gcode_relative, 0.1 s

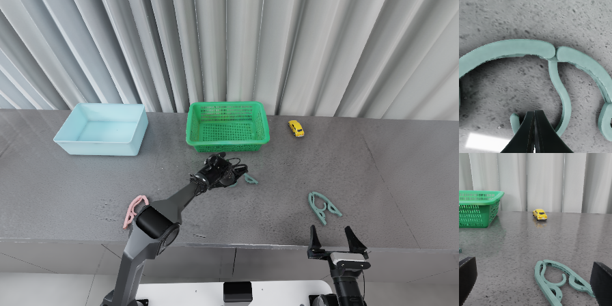R 187 -303 123, 100 -4 -2, -4 -100 -2, 99. L 424 -9 14, 29 -19 -94, 33 -90 29, 0. Camera -47 16 788, 63 -3 -78, -2 -100 2

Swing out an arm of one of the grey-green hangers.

T2 G91 G1 X-16.2 Y6.8 Z-0.3 A0.5 B1.8 C1.4 S0.0
